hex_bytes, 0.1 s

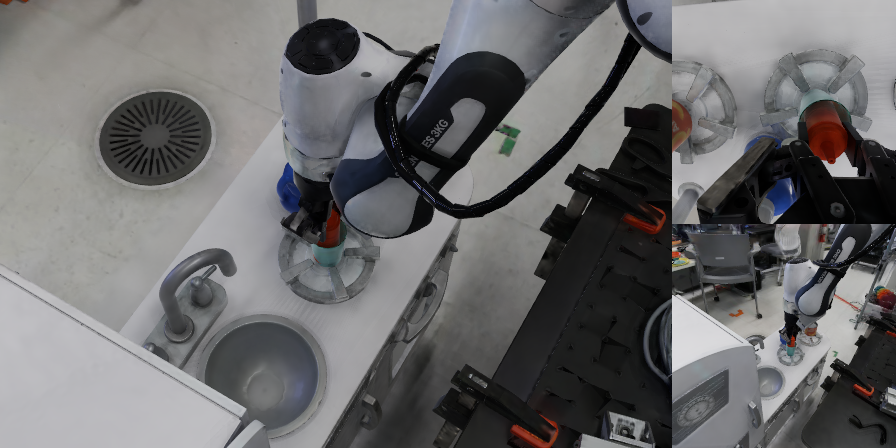R -12 1003 544, 0 100 0, -56 0 -83, 34. Camera 1103, 0 88 47, 100 0 0

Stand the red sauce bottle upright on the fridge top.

7FF7FF755800800800FF5
